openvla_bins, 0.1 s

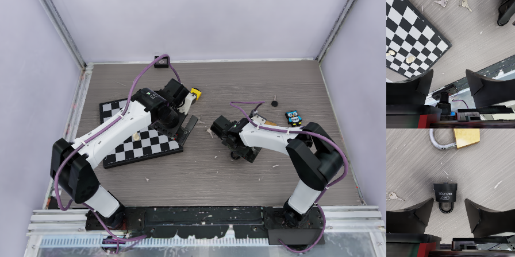R 190 78 1005, 39 3 92, 78 51 -35, 82. L -70 23 889, 20 22 95, 85 45 -29, 82. Camera 953, -3 -49 -87

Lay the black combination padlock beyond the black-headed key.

129 128 130 128 128 128 243 128 128 128 128 128 128 243
